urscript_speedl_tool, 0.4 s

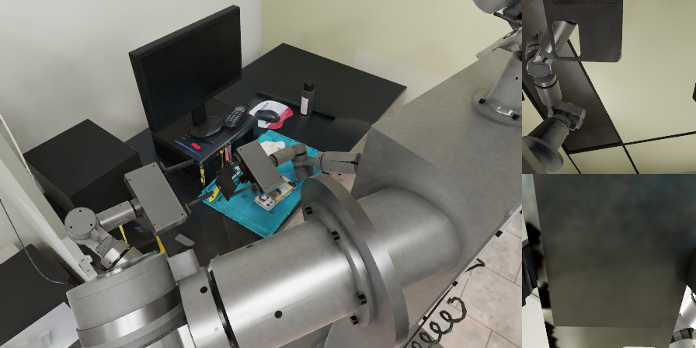R -100 777 700, -78 -9 -63, 54 42 -73, 73. L -162 683 634, 78 8 62, -54 -42 73, 96. Camera 958, 0 72 69, 100 -1 0

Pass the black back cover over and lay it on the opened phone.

speedl(in_tool([0.000, 0.000, 0.000, 0.00, 0.00, 0.00]), a=5) # right
rq_move(168) # right
speedl(in_tool([-0.103, 0.049, -0.123, 0.00, 0.00, 0.00]), a=5) # left
rq_move(1) # left
